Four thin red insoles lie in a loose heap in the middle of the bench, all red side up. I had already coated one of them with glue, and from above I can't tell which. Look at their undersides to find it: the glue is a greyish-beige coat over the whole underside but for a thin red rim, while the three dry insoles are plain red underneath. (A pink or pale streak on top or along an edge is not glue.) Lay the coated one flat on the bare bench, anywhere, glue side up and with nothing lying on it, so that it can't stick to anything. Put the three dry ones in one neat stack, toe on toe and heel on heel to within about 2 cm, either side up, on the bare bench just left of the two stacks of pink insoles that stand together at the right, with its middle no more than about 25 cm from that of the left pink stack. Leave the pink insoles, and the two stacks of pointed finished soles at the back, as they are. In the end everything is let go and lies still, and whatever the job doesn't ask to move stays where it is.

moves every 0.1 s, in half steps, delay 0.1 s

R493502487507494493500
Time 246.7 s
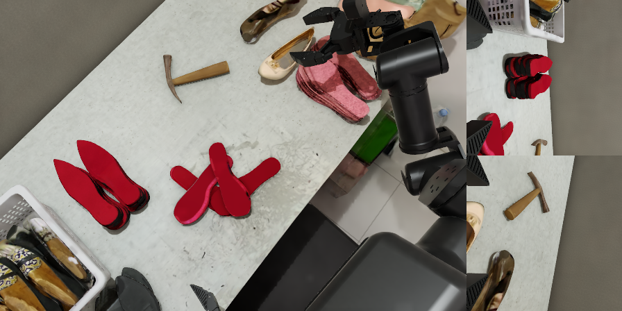C575 R534696381423557528535502594108e609685286 L458703223442530576579498561108e547649117

R486504477513488488500
R478508463517482481500
R476510457520478475500
R473510451522474474500
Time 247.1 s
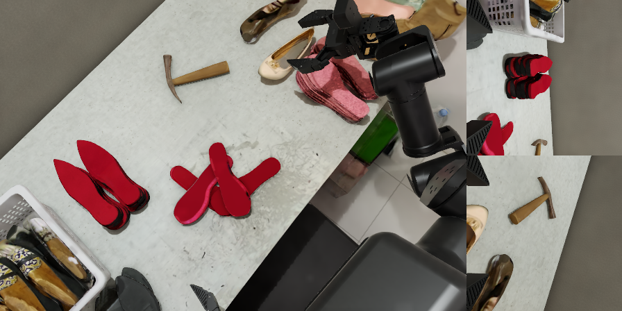C575 R531697376426562527526490596108e612684286 L458703223442530576579498561108e547649117

R473512451520474475500
R474512450520474475500
R473512451520472475500
R474512453519472476500
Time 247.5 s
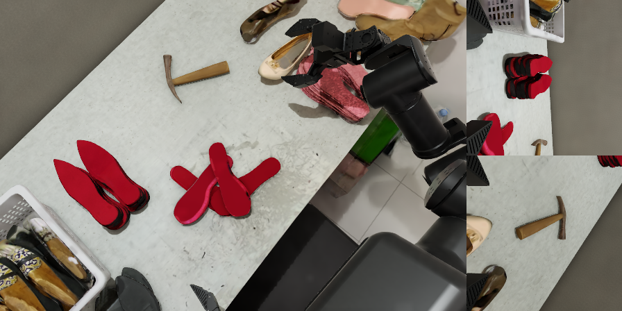C575 R526699367433571524505472596108e619680288 L458703223442530576579498561108e547649117

R474512453519472476500
R474510450518470478500
R473510448516468476500
R474512453516468476500
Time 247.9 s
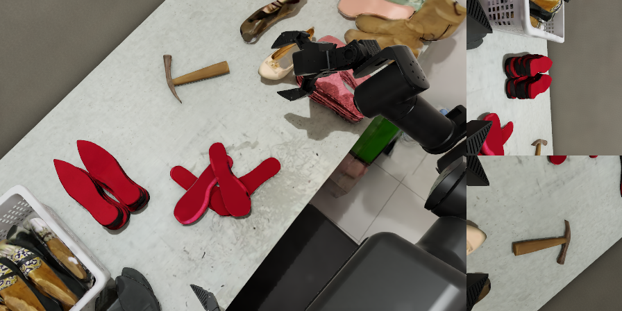C575 R521701358441578521481461590108e624674293 L458703223442530576579498561108e547649117

R471508453516468476500
R473508451515468478500
R473506454513468479500
R473508454513466479500
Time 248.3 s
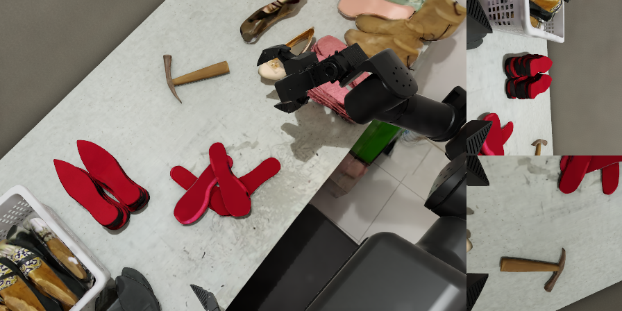C575 R516703348450585518456457579108e624667302 L458703223442530576579498561108e547649117

R471506455513466479500
R473506454513466479500
R473504457512466480500
R473506457510464482500
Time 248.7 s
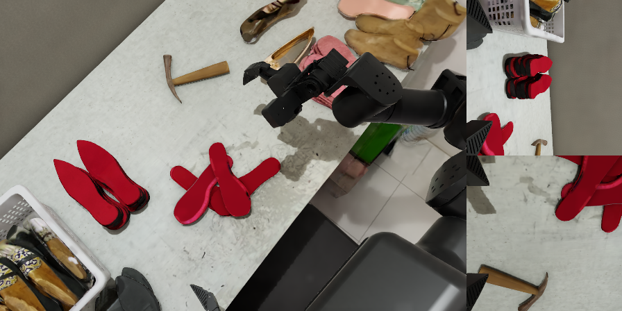C575 R511705339459590514433460562108e620662311 L458703223442530576579498561108e547649117

R471506458510466482500
R471508458509466480500
R469508455508464482500
R470508457506464483500
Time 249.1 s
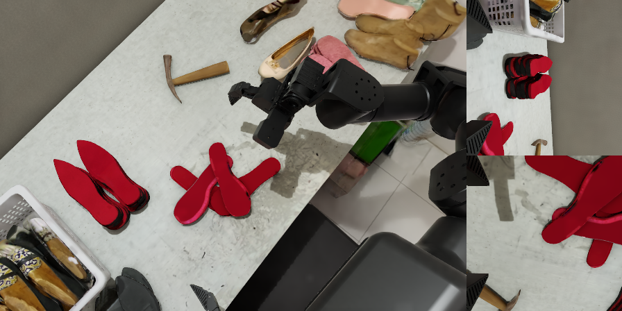C575 R506707330469595511414467540108e612660316 L458703223442530576579498561108e547649117

R470510457505464485500e450490526
R470512457505464485500e447486526
R473514460505464482500
R470516457503464483500
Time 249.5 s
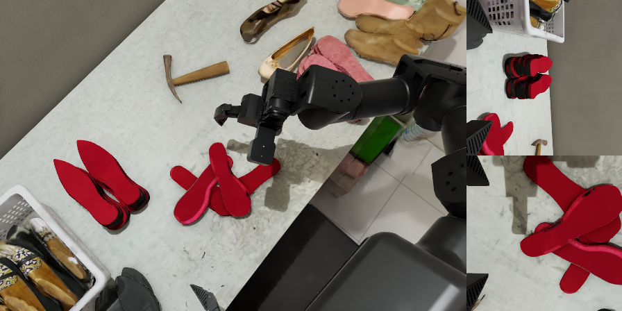C575 R501710321479597507404478515108e602659320 L458703223442530576579498561108e547649117

R469518455502464484500
R471518455499464484500e439482517
R471518458498466486500e440474521
R481508480502478493500
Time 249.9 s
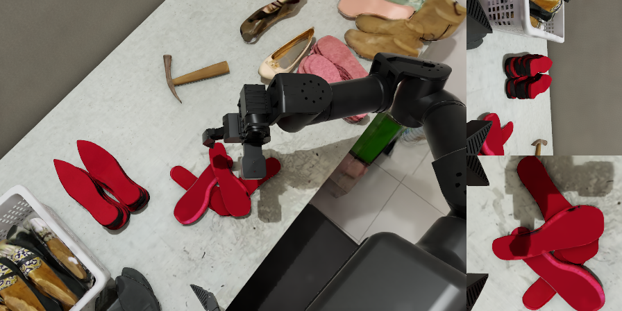C575 R496714311489599503401490490108e590659322 L458703223442530576579498561108e547649117

R484508480502480493500
R485510478500480492500
R484508477499482493500e462474512
R488506481497486494500e470466518
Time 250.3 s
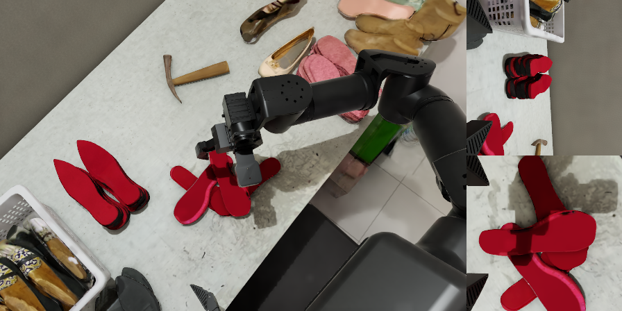C575 R492716306494600502403495475108e583657323 L458703223442530576579498561108e547649117

R494502497502490496500
R494502497502492496500
R493504490499492496500
R492504486497490497500e479474509
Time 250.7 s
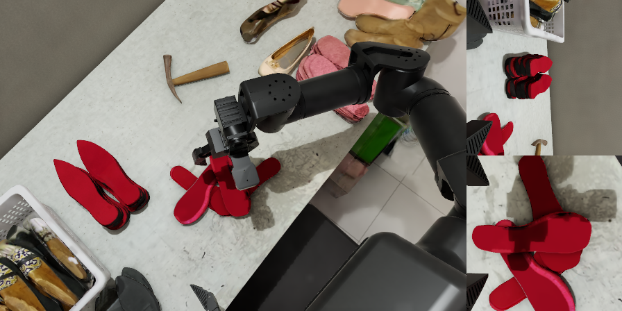C575 R491717304498600501405498469108e578653325 L458703223442530576579498561108e547649117

R492504488500490497500e478468512
R494502497502490496500
R496502496500494497500
R497502497
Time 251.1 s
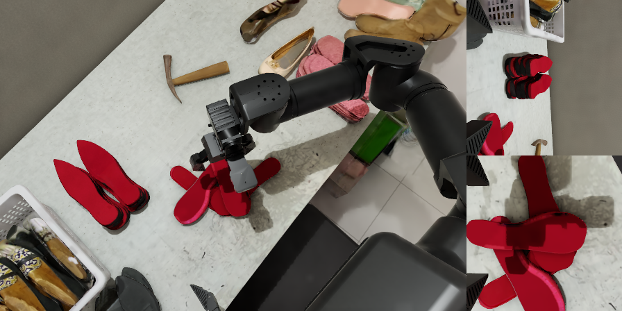C575 R490718302500600500407500463108e575649326 L458703223442530576579498561108e547649117

Re497488506
Re497488506
R500498503
hold
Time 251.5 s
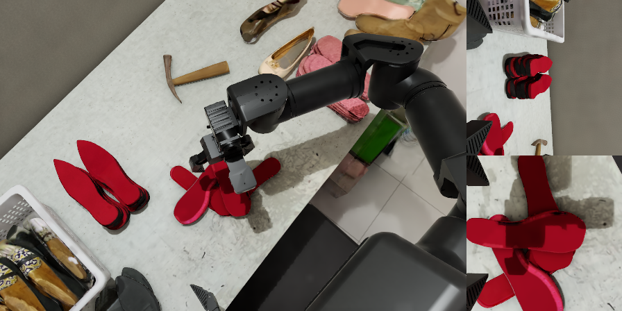C575 R490719302500600500408500462108e574648327 L458703223442530576579498561108e547649117

hold
hold
R500516494497498503464
R500532486493496507464
R506550480491494508468
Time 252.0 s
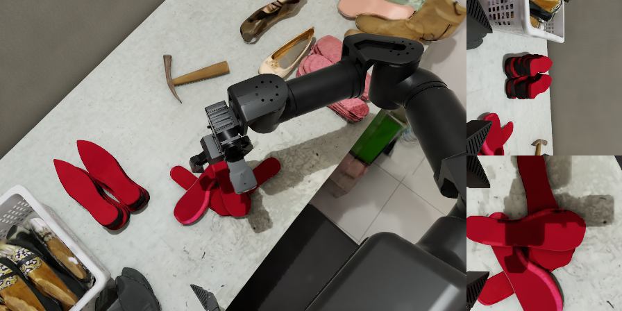C575 R489720301498600498408497461097e575649327 L458703223442530576579498561108e547649117

R508554479491494508483
R509548480491494505495
R507530490494496503500
R506524494
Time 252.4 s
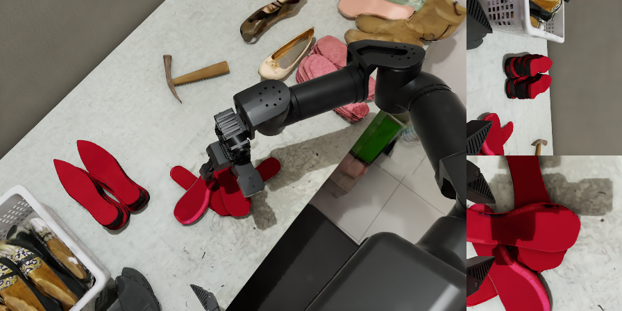C575 R489729297492599492410490458072e578652326 L458703223442530576579498561108e547649117

R503524494497498503500
R503526492
R503522494
R503518494499498501500
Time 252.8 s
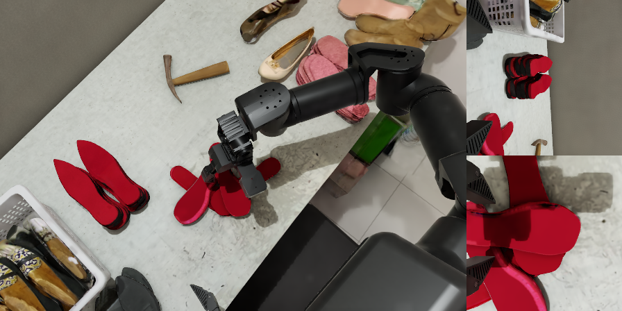C575 R490733296491599491410488457072e579653325 L458703223442530576579498561108e547649117

R500514492
R502514496
R501516499
R502516496
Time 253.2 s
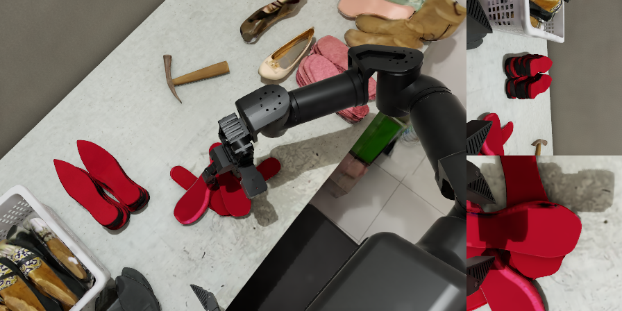C575 R490735296490599490411487457072e579654325 L458703223442530576579498561108e547649117

R502510496
R500504494
R500502494
R499502496
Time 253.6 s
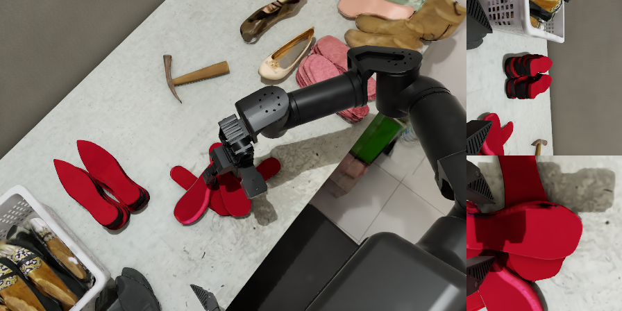C575 R490737296490599490411487457072e579654325 L458703223442530576579498561108e547649117

R499502496
R499502496
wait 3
R500500500500500500470
R500500500500500500470
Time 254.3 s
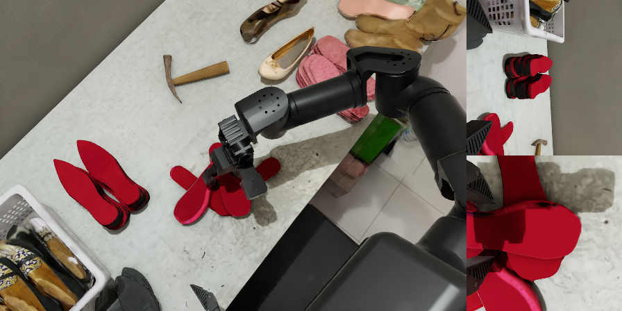C575 R490737295490599490411487456069e579654324 L458703223442530576579498561108e547649117

R500500500500500500476
R503500500500500500484
R503500500500500500485
R501500501500500500485
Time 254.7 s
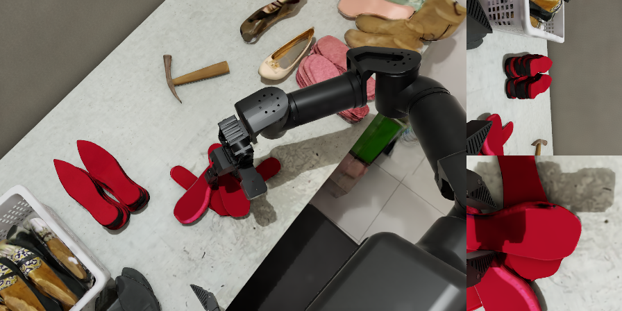C575 R490737295490599490411486456057e579654324 L458703223442530576579498561108e547649117

hold
hold
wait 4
R500488500
R500474500
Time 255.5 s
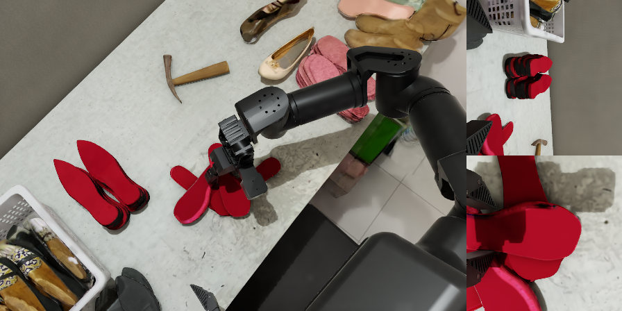C575 R490737295490599490411487456057e579654325 L458703223442530576579498561108e547649117

R499442501497500503490
R497418503497500506490
R504412510493498513490
R513416507484496518490
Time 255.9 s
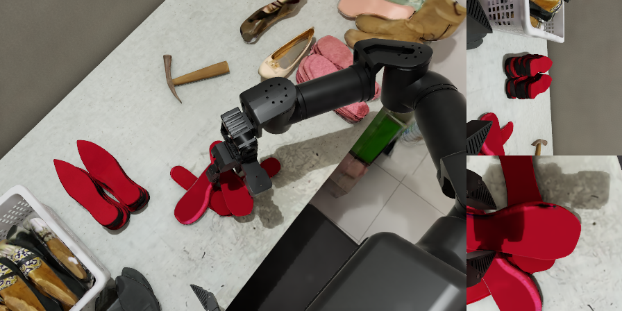C575 R491726295489598487412484456057e583650327 L458703223442530576579498561108e547649117

R525428518480498522490
R529436516477496528490
R536446518477496528490
R538448516477496528490
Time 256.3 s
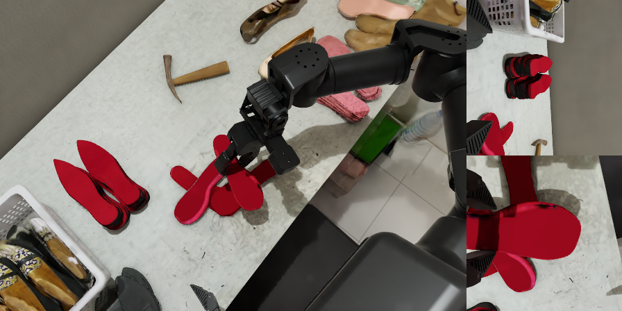C575 R496712296473592471418462457057e597643329 L458703223442530576579498561108e547649117

R538446516477498528490
R538446519475498526490
R538448519477496528490e553482489
R538448519477498528490
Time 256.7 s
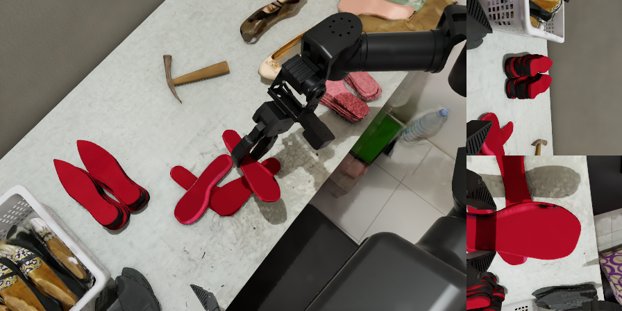C575 R504701298456577454430439464057e611637328 L458703223442530576579498561108e547649117

R538450516477498528490
R538450519477498528490
R536448518477498528490
R536448518478498526490
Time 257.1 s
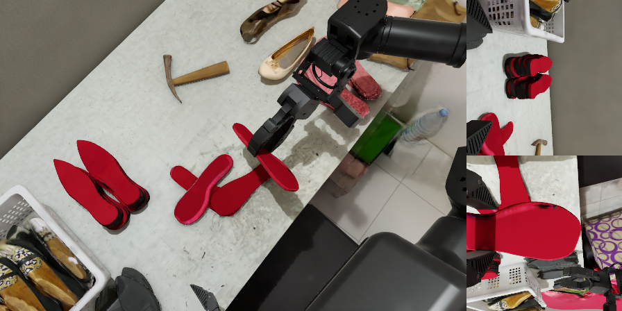C575 R511689300443557440446420475057e618634326 L458703223442530576579498561108e547649117

R536450518478498526490
R536448518478500529490
R531456515481500524490
R525464512485500519490
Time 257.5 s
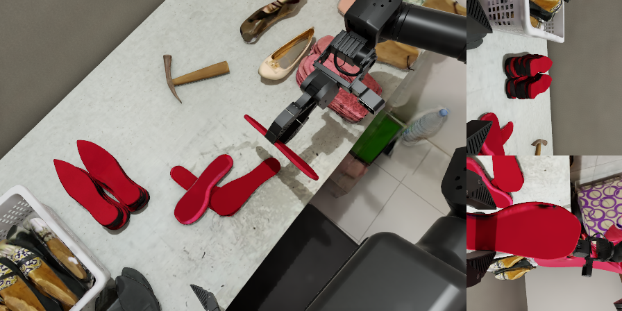C575 R519679303435534432463408489057e621633325 L458703223442530576579498561108e547649117

R510480507491500511490
R501496501
R497498500
R496496498
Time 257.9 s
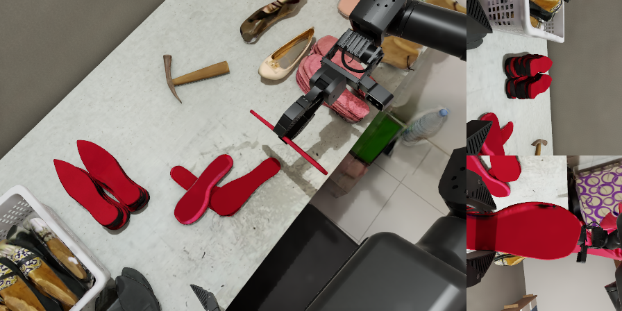C575 R522676304433526430469405494057e621634325 L458703223442530576579498561108e547649117

R496496498
R496496498
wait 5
R504506504504500499490
R505512509509500495490
